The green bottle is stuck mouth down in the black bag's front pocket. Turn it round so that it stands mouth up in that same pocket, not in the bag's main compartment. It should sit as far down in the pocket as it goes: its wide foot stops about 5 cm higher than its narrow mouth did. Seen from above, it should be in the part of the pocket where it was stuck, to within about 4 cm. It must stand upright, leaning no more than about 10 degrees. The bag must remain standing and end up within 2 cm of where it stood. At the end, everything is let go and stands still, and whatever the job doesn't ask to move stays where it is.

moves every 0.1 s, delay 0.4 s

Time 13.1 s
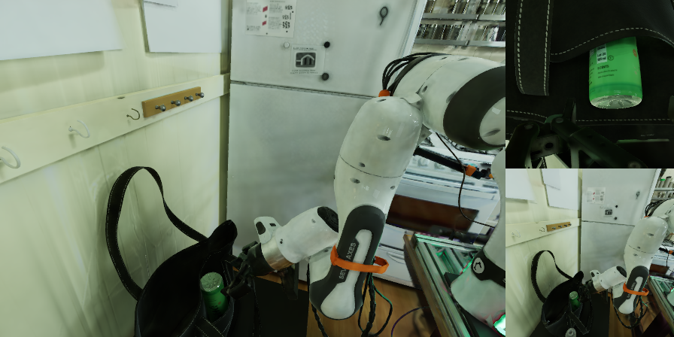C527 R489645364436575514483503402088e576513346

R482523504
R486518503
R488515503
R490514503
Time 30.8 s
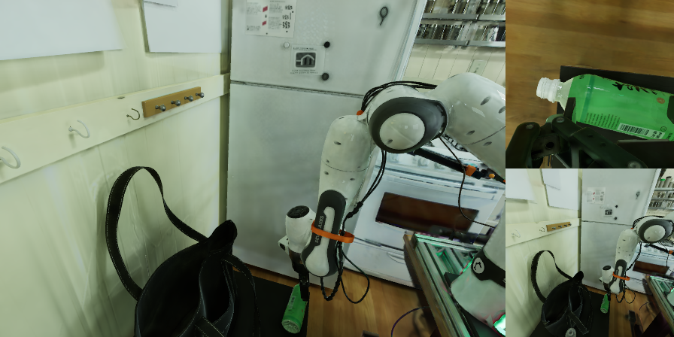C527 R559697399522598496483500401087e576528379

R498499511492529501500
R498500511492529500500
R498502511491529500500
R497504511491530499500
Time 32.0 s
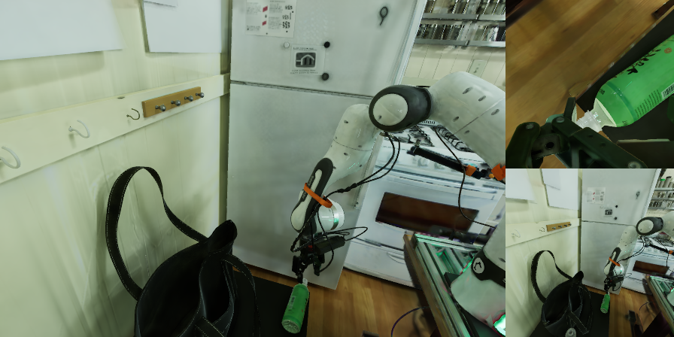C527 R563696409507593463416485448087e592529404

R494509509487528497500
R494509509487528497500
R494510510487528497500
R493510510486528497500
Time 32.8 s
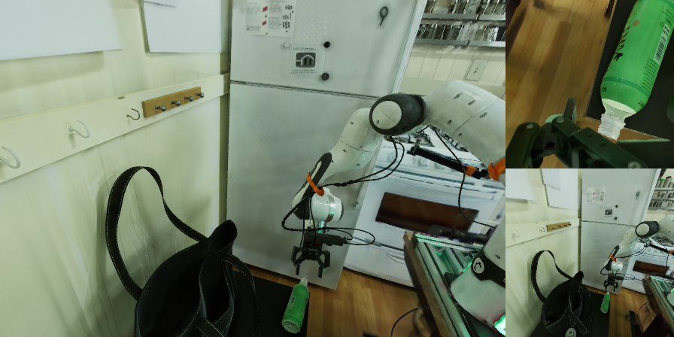C527 R563698413490583445401489500087e601536414

R494508508488520498500
R494508507493513499500
R494506504496507500500
R493505502497505500500
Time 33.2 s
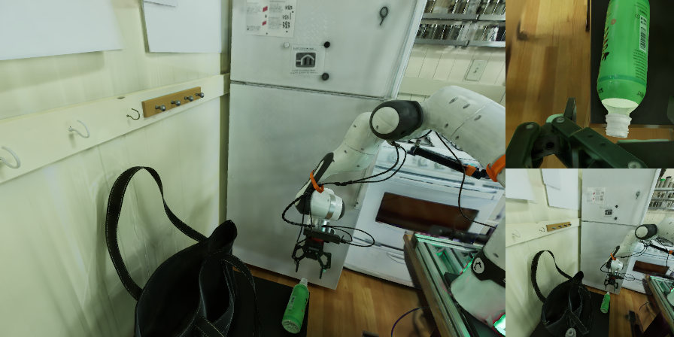C527 R563699414480576437403496526087e605540418

R493504502498504501500
R495504502499504501500
R497504502499503501500
R499503502
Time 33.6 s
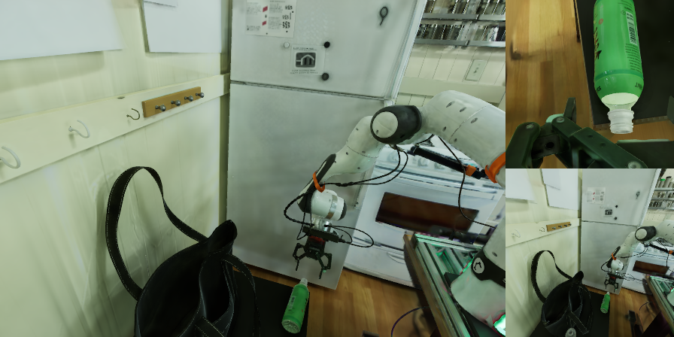C527 R563700416475572435407500536087e608544420

R499502502
R500500501
hold
hold
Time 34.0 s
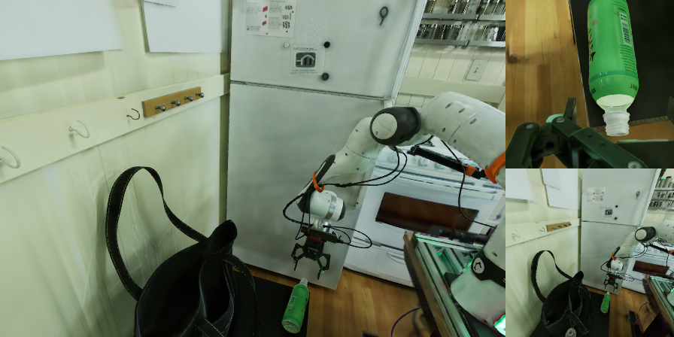C527 R561701416473571435408501538087e608545420

hold
hold
hold
hold
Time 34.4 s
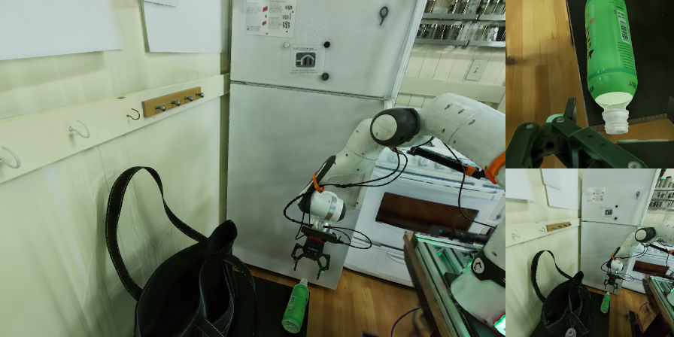C527 R561701417472570435408500540087e609546420

hold
R497508491
R493517483500498499500
R490525477
R489530476
R491527484
R492526489503500499500
R493523493504500499500
R493522495504500500500
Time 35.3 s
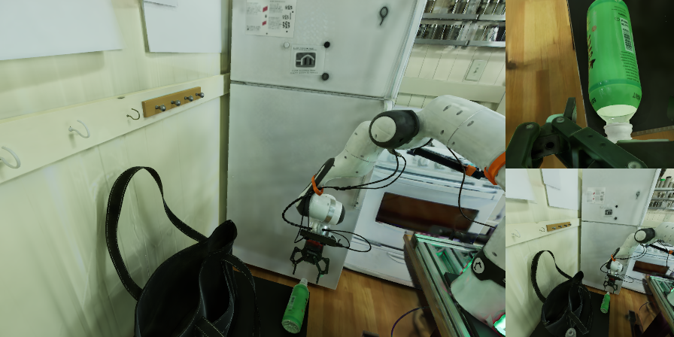C527 R560703411473569433408501539087e608548420

R495518498504500500500
R496517498503500500500
R496516498503500500500
R496516498503500500500
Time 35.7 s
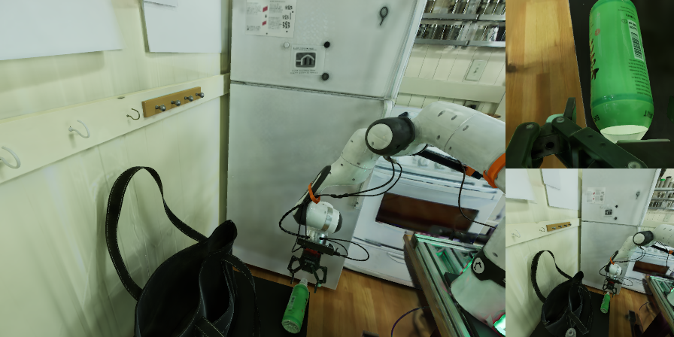C527 R557708406473568432407501538087e606553418

R496516497504500499500
R496517497504500499500
R496516497504500499500
R497514499504500499500
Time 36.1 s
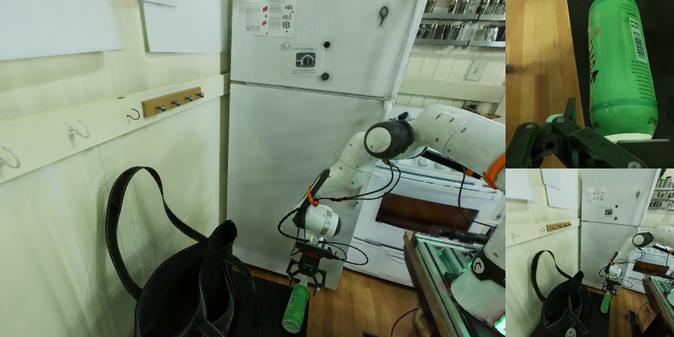C527 R556711404473568432407501538087e605555418

R498512501504500500500
R499510503504500500500
R500509504503500500500
R500509504503500500500
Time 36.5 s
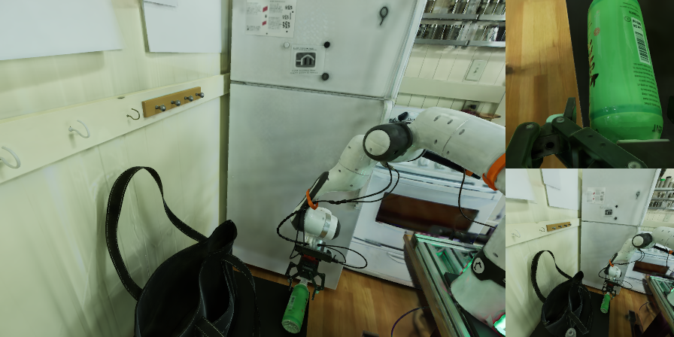C527 R556713402473568432408501538087e605557417

R500509503503500500500
R500508502
R500505501
R500503500
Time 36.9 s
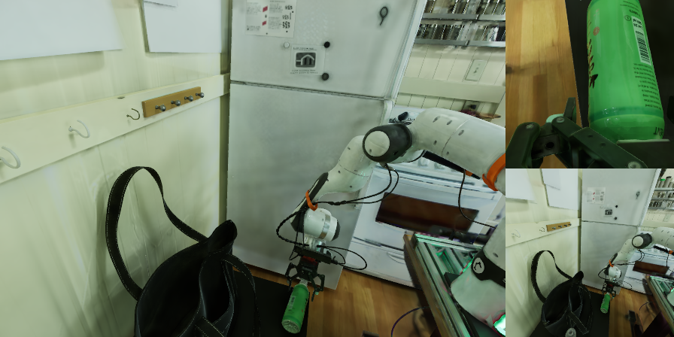C527 R555713402473569432408501538087e604558417

hold
hold
hold
hold
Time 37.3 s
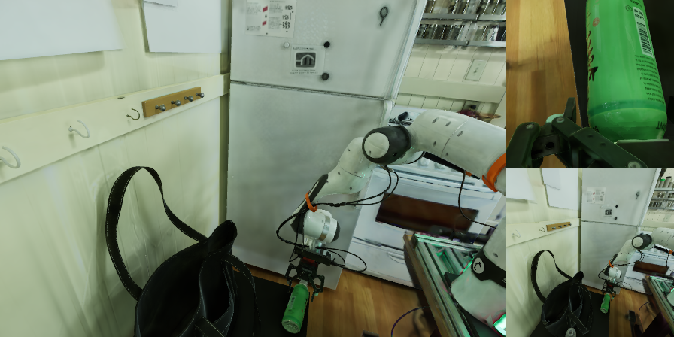C527 R555715403473570434408501538087e604559417

hold
R500499500500500500460
R500499500500500500460
R501499500500500500460
R501499500500500500460
R501499500500500499460
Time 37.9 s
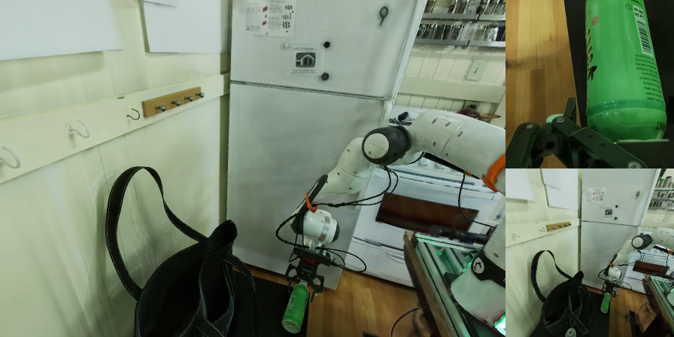C527 R555716403473570434408500538086e604559417

R501499500500500499460
R501499500500500499460
R501499500500500499460
hold
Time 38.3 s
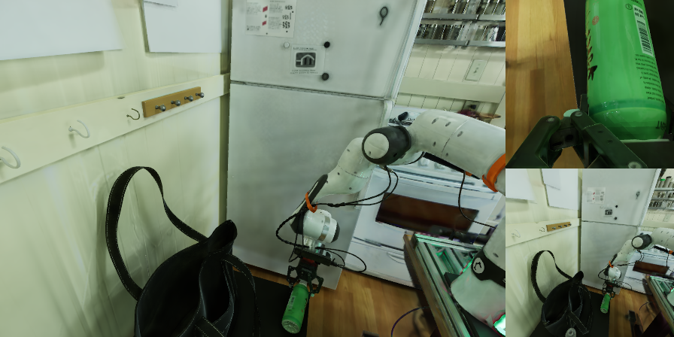C527 R555716403473570434408500538064e604559417

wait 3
R499484499502498500490
R498470498504497501490
R493455494508494504490
R488444489512490506490
R484439484515487508490
R484438479517484509490
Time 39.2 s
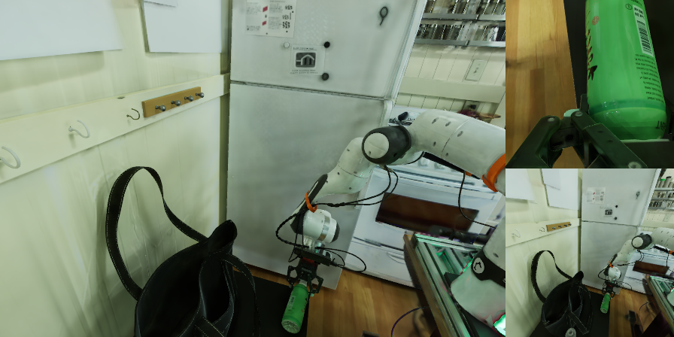C527 R555715403473571435407500538064e604557417

R484440477518482510490
R485442477518481510490
R485443478517480510490
R484445480517480510490
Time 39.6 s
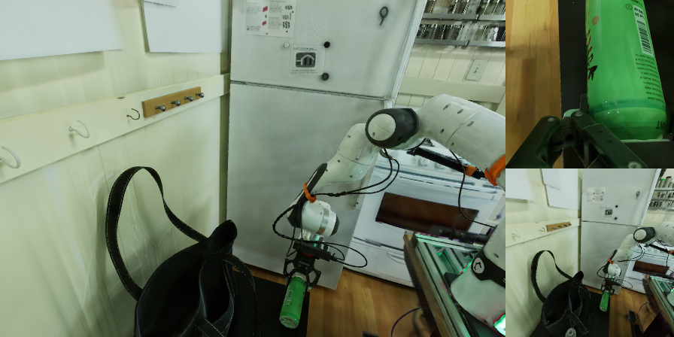C527 R549703402474577442405490530064e601545415

R483446481517480511490
R481446482517479511490
R480447482516479511490
R479448483516479510490
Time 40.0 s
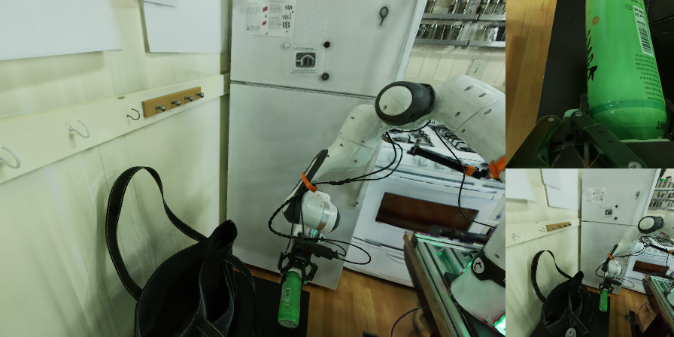C527 R542689396475584452403477510064e599529411

R478449484516478510490
R477449484516478511490
R475449484516478511490
R475450484516477511490
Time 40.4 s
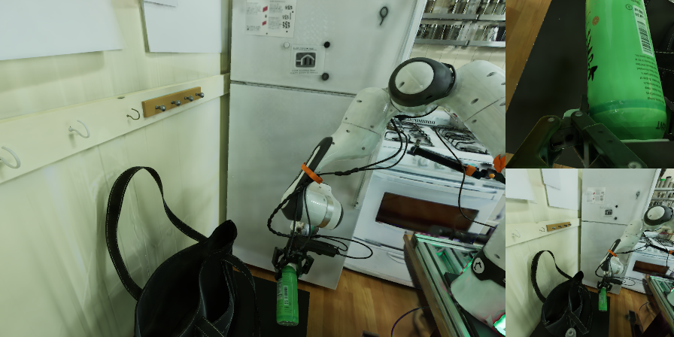C527 R535675390474589462406467487064e599517405

R474451484516477511490
R473452484516477511490
R471452484516477511490
R470453484516477512490
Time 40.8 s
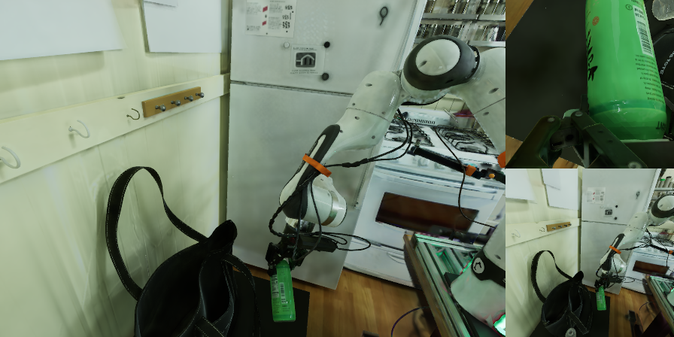C527 R527662384471591470415462464064e598508398

R469453484516477512490
R468454484516478512490
R467456485516478512490
R465457485516478512490
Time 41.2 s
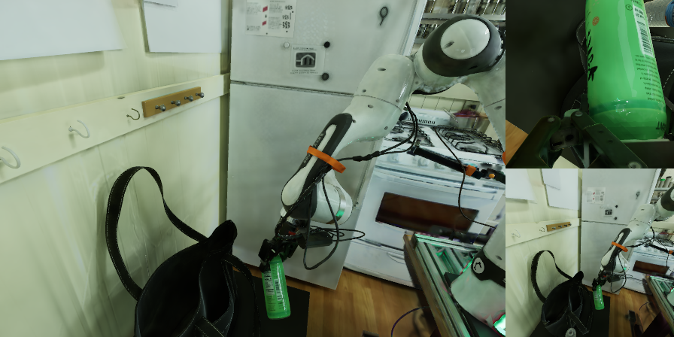C527 R518650379467592478429460442064e599500391

R464459484516478513490
R462462485516479513490
R461466485517480514490
R460471487517480514490
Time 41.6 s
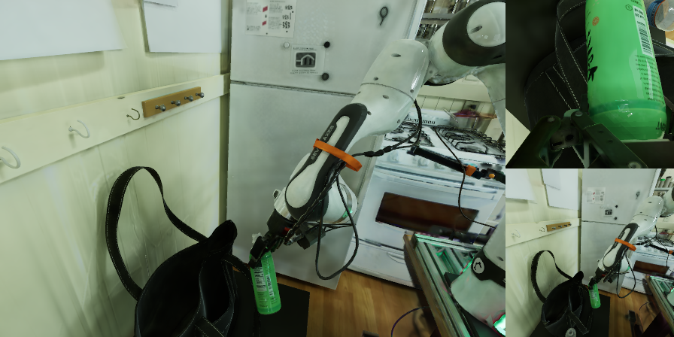C527 R509638373460590484447463424064e599495385

R469479491512485510490
R468484493512486510490
R468488497512486511490
R470491499511488510490
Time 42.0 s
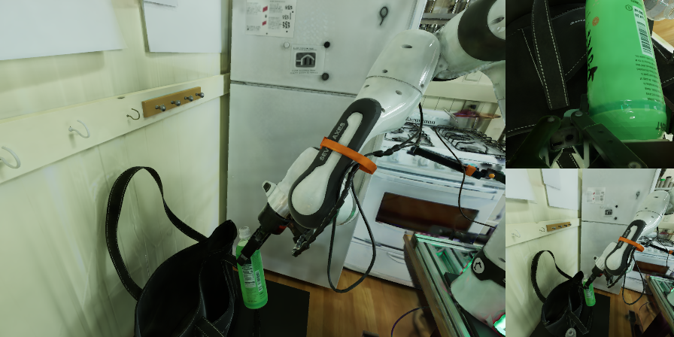C527 R499629368451587490468471410064e598493380

R470497499511488510490
R471500500511489510490
R472501500510489510490
R476502500508491509490
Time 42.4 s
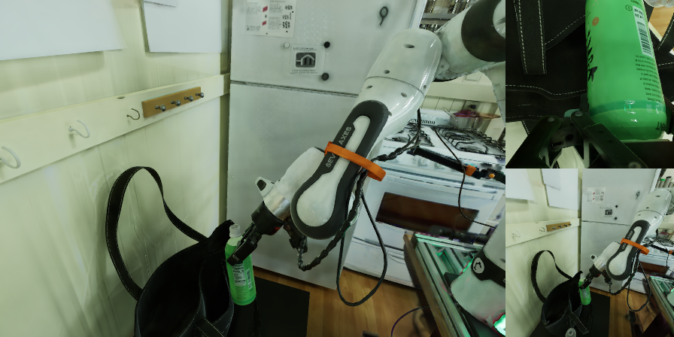C527 R492623364444582493482480404064e597493378

R477502501508492508490
R478502502508493508490
R478502502508492508490
R478502501509492509490
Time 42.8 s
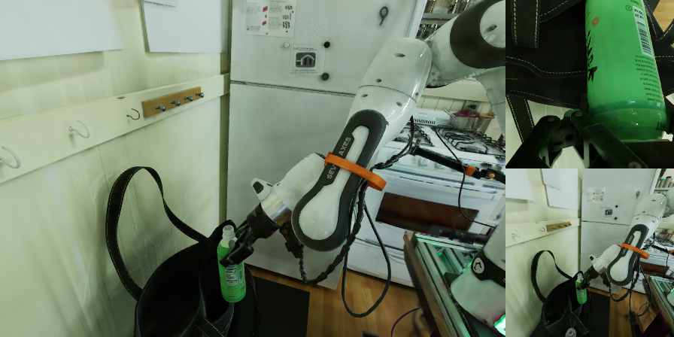C527 R487623363438578495493488401064e594497379

R480502502508493508490
R483502503506495506490
R485501503503496504490
R487499504502497503490
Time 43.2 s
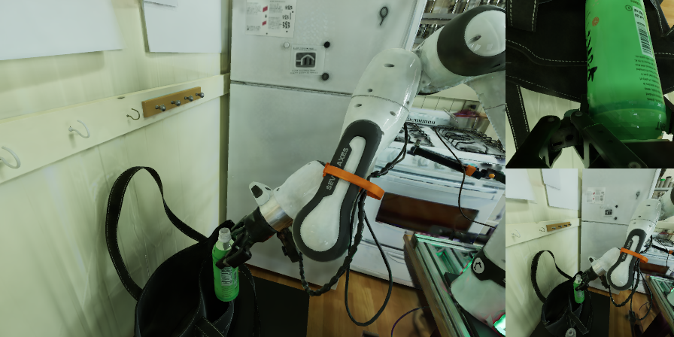C527 R484623362433574496500494400064e591500380

R488498504502498503490
R489499505502498502490
R490499504502498502490
R491500504
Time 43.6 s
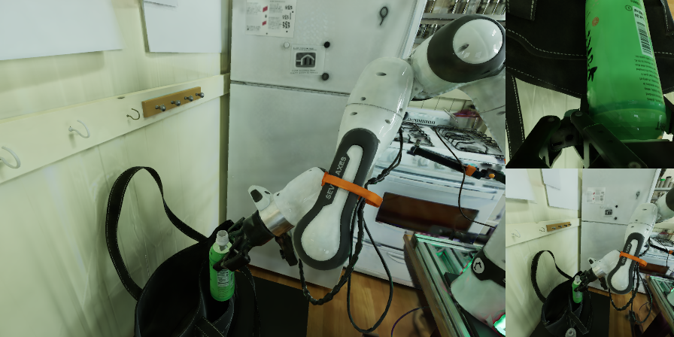C527 R482624362430572497503499400064e589503380

R494501502
R497501501
hold
hold
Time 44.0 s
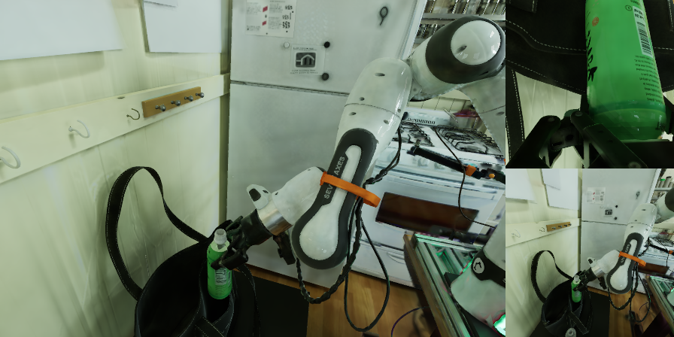C527 R481623363429571497505500400064e589504381

hold
hold
hold
hold
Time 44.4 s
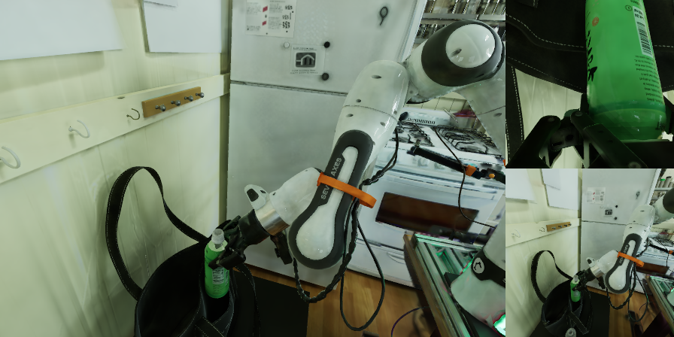C527 R479624363429570497505501400064e588505381

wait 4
R500509500
R499518500
R499530501
R499538502
R499544504
R500548505
R500548505
R499546504
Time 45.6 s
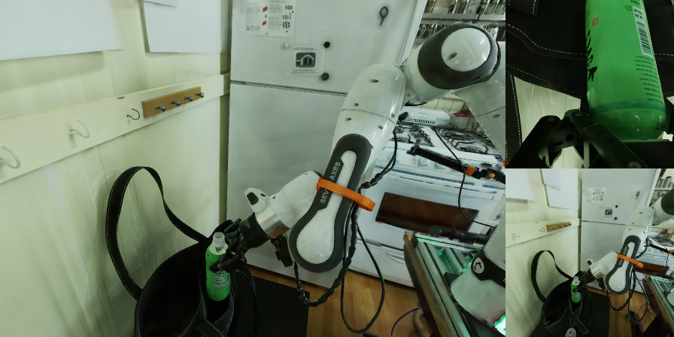C527 R480627363430571496506501400064e587507382

R498534503
R497530502
R497526501
R497522501
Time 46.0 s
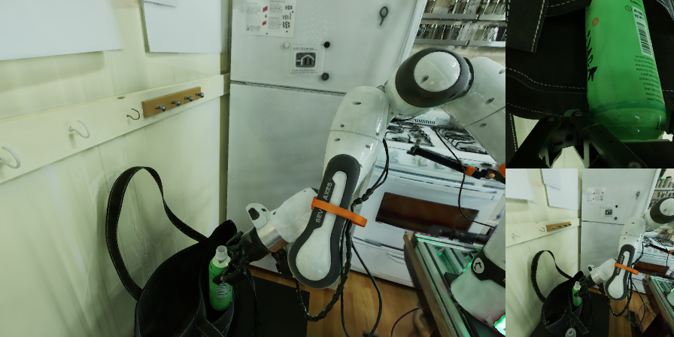C527 R482640364430571496506501400064e583517384

R497521501
R497519502
R497517502
R497515502
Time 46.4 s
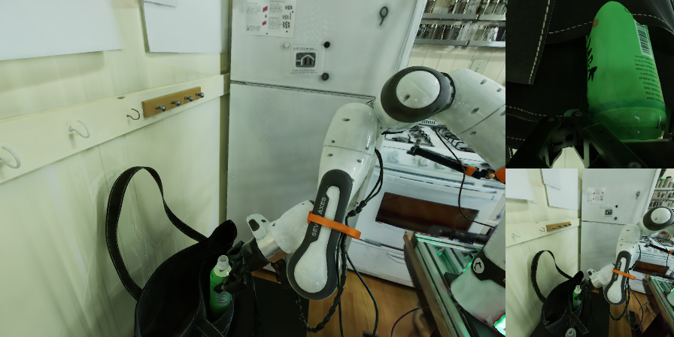C527 R482648364430571496506501400064e580524386

R497514501
R498514501
R498514501
R498512501
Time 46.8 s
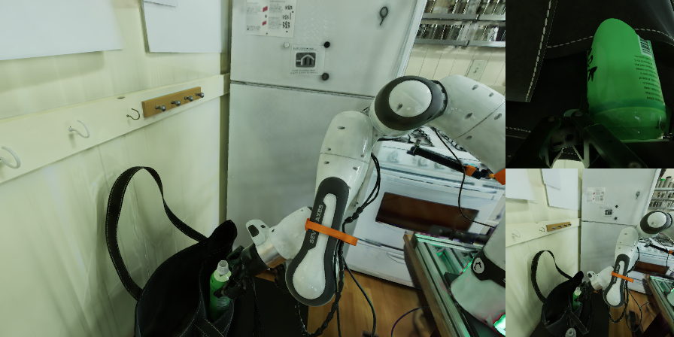C527 R482652364430571496506501400064e579529386

R498510501
R498507501
R498505501
R499505501
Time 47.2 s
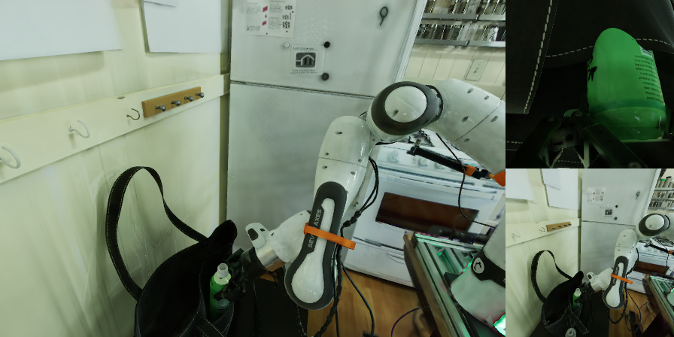C527 R482655364430571496506501400064e579531387

R499505501
R499504501
R499504500
R499504500
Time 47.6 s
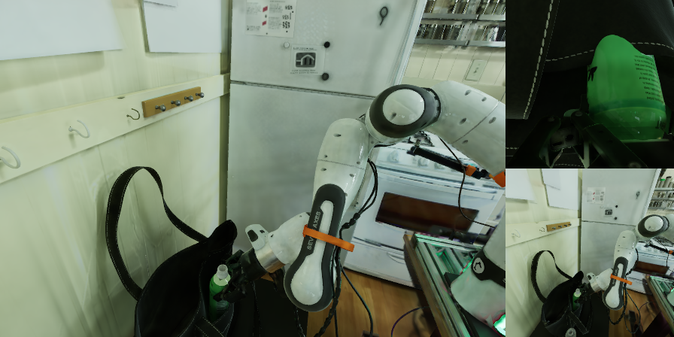C527 R482656364429571496506501400064e578532387

R500504500
R500503500
R500503500
R501503500
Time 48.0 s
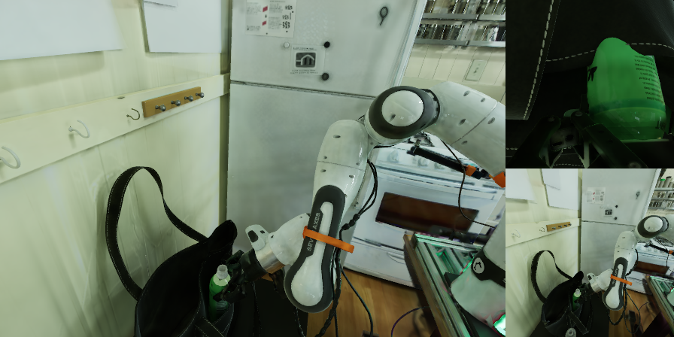C527 R482656365429570497505501400064e578533387

R501503500
R501503500
R501503500
R502502500
R502500500
R502500500499500499519
R502500500499500499519
R502500500499500499519
R501499500499500500512
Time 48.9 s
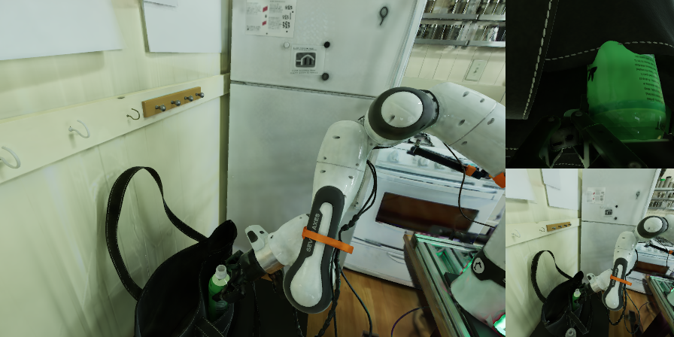C527 R481656365428570497505501400064e578534386

R500496499
R499494500
R500494500
R501494500
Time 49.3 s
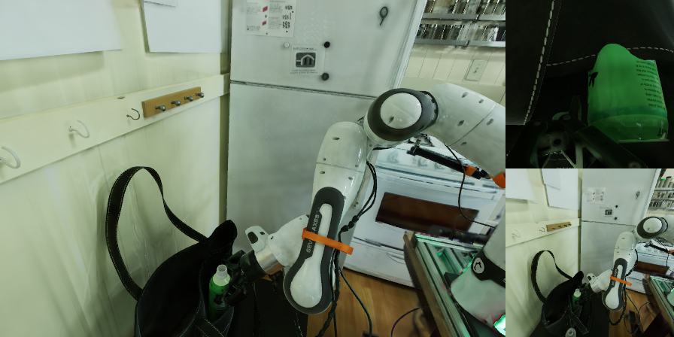C527 R482658365429570497505501400081e578534387

R501495500
R501495500
R502496500
R502497500
